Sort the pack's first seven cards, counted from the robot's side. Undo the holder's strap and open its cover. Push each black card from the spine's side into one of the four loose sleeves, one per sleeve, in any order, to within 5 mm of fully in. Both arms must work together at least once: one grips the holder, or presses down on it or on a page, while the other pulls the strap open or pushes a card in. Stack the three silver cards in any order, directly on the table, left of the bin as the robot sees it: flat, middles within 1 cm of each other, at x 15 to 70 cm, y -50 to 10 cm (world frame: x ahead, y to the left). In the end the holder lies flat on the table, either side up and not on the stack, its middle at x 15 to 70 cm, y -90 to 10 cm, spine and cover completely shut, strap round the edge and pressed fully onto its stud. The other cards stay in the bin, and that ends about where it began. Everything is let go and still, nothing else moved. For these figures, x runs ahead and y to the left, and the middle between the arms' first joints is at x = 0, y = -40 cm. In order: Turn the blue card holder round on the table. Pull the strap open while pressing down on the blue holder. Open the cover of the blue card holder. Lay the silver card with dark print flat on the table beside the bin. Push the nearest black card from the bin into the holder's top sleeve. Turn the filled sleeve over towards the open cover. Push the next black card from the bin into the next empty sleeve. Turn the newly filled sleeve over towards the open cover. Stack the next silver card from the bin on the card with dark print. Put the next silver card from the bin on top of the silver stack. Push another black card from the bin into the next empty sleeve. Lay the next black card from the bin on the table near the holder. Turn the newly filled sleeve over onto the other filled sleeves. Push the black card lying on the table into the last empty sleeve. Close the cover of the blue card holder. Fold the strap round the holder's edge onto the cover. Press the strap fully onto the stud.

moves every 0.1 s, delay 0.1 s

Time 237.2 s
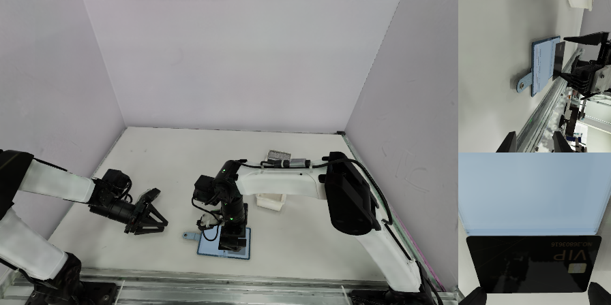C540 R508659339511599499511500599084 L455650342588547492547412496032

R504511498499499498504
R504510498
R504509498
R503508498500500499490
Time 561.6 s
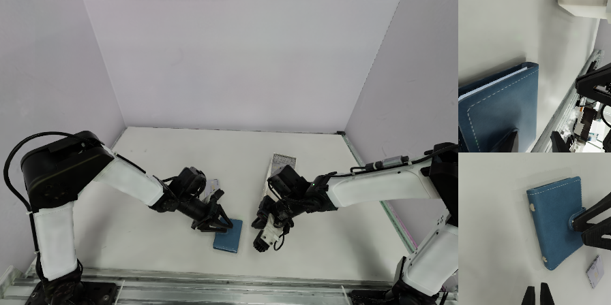C540 R524653348444582510428446543003 L503656345577562484560421488028

R507451544495516517505 L488511497504499523490
R503451541497514517505 L487510497503500521493
R505449549498516517500 L487509496504500522491
R505449551499516518500 L485511497504500524491
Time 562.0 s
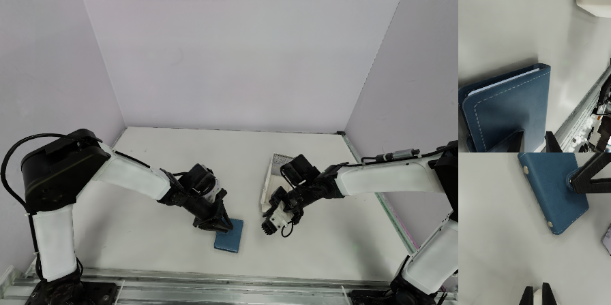C540 R533651354444582508439452563006 L502658345564576488574435485013

R502451548501514517500 L485510497503500522494
R506455551500516517505 L485510498503500523500
R508459551499516516505 L481514497503499526500
R505461548500514516500 L481514497502499523500
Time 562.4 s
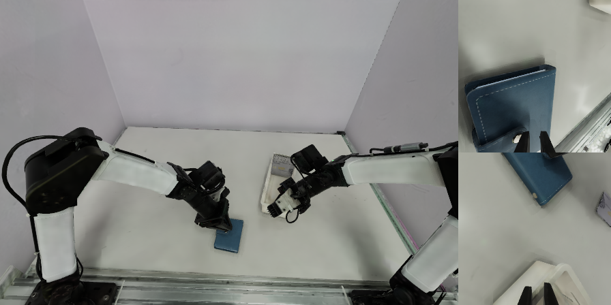C540 R539648360441580508450456575010 L502658345552585491583447483010

R510465554500516514500 L482512496502500524490
R513469554498516514500 L481510497502500526490
R509470549500514513500 L483509497502500523500
R513470553499515513505 L483508496502500525500
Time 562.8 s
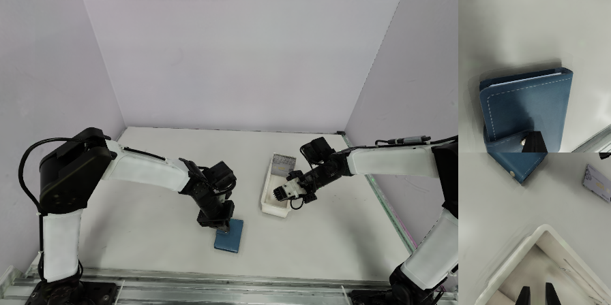C540 R546647370439579510466463586011 L503659346536593495591464480000

R515470553499516513505 L479509495502499527500
R511469550500514512500 L480508497502498524500
R517470554500516512500 L480507496501498518500
R518471554499516511500 L477506495499497513500
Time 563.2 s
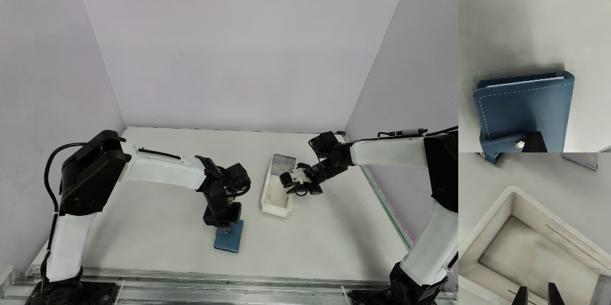C540 R553647377438578510480472594015 L503659345521598498595479478000

R514471550501514511500 L479506496498497510500
R520472553500516511505 L482506497498497509500
R522472553498516511505 L483506497498497508500
R518472550500514510500 L485506497498498507500
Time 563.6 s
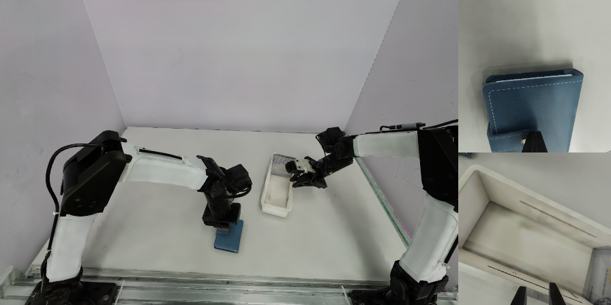C540 R559647385437577510495483598019 L501660345517598498596483479000

R522477552500515510500 L489505498499499505500
R525483548500515509500 L491505497499499504500
R524484547500514509500 L492505497499500504500
R528486551501516508505 L492505498499500504500
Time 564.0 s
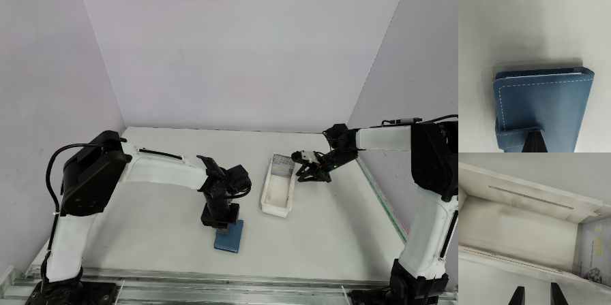C540 R568649393436576511512496599020 L500660345516599498597484480000

R527485550501515508505 L492505498499500504500
R525484549502514508500 L493504498499500503500
R520482544505511507500 L495504497
R513486538507509506500 L495504498
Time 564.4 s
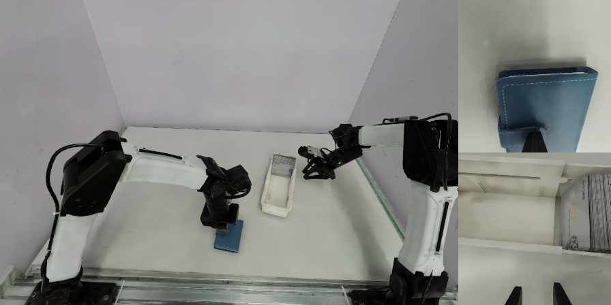C540 R575652400435575512523505597024 L499660345515599498597485480000

R506488534509506506500 L495504498
R503489535510505505500 L495504498
R504490535511504505500 L496504498
R504488537513504504500 L496504497
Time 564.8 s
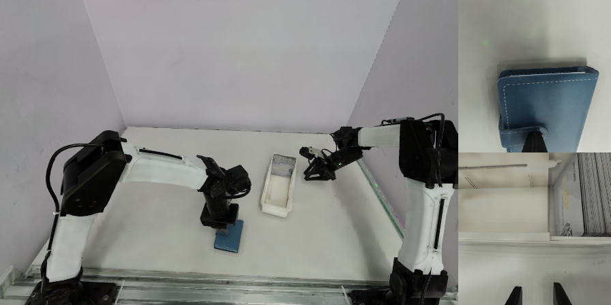C540 R575657399435576509527512596024 L499660345515599498597485480000

R504484540515504504500 L496504498
R504483540515504504500 L496504498
R504484540515504504500 L496504498
R504484539515504504500 L496504498
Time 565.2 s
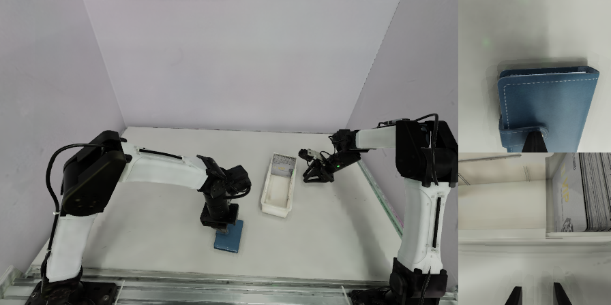C540 R575659400435575509528513595024 L499660345515599498597485480000

R504482539515503504500 L496504498
R505479538516503504500 L496504498
R504477537516502504500 L496504498
R504476537516502504500 L496504498
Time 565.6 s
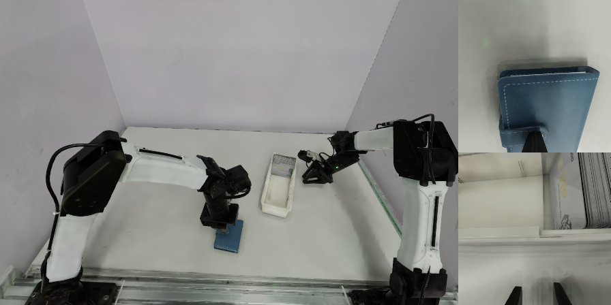C540 R575661400435575509529513595024 L499660345515599498597485480000

R505476536516502504500 L496504498
R504476536516502504500 L496504498
R504478534515502503500 L496504498
R503483525511502502500 L496504498
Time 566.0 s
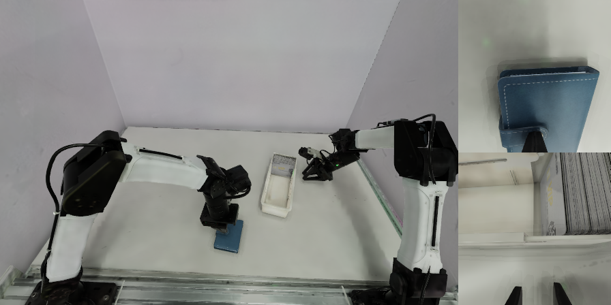C540 R576656407433573517530506595024 L499660345515599498597485480000

R501490515507501501500 L496504498
R500495507504500501500 L496504497
R500497503 L496504497
R500498501 L496504498
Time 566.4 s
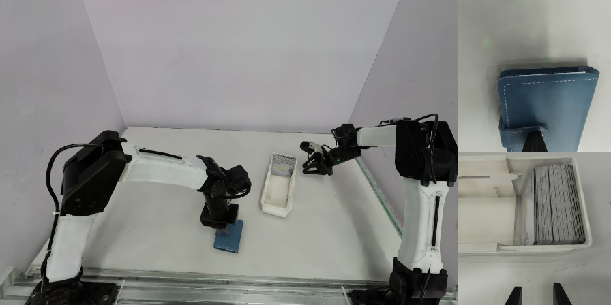C540 R576655410432571520531502595024 L499660345515599498597485480000

L496504498
L496504498
L496504498
L497505498
L497507498
L498508497
L498510498
L498511498
L498512498
L498513498
L497513499
L497514499
L497513499
L498513498
L498513498
L498513498
L497513499
L497513499
L497513499
L498513498
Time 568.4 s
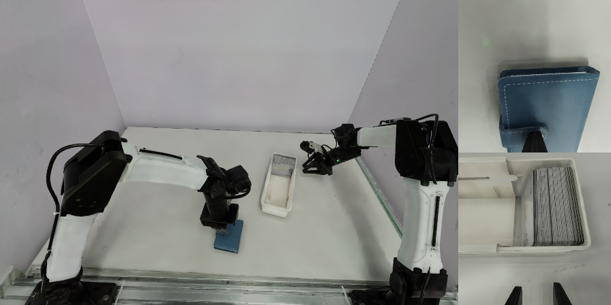C540 R576655409432571520531502595024 L499660345514599498597485480000

L498513498
L498513499
L498516499
L498516499
L498516499
L498516498
L499525498
L499528498
L500529498
L500530498
L500531498
L500532498
L501532498
L501532499
L502532499
L502533499
L501533499
L501533499
L502534499
L502534499
L502534499
L502534499
L502534499
L502534499
L500500500500500500500
hold
L499502499
L499503499
L500502499
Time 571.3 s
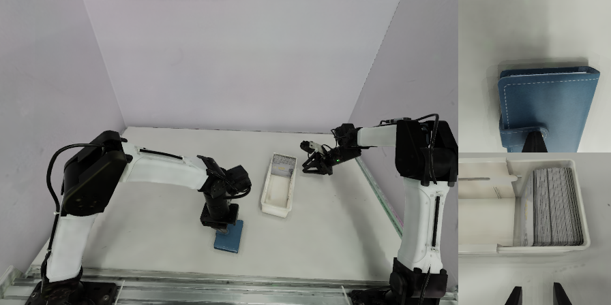C540 R576655409432571520531502595024 L499660345514599498597485480000

L500501499
L500500499
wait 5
R493508501500498500500 L500497499
R485514502500496500500 L500494499
R481517504500497500500 L500487499
R478520506 L501481500
R477521506 L499480502499500490514
R480522506 L501479505498500479506
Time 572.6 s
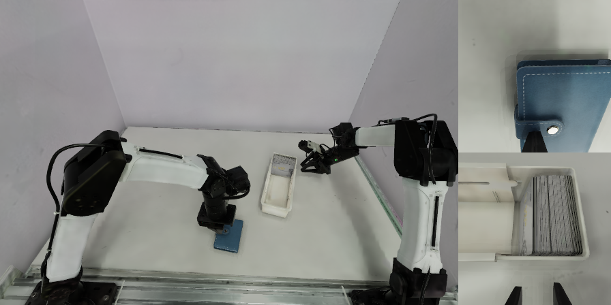C540 R573655411432570521528499596024 L494660343506600495598493481001

R484520506497500500500 L502477507498500469505
R486518506497500500500 L499476510497501465500
R486517505497500500500 L512473515499502459500
R484517504496500500500 L523469517501504454500
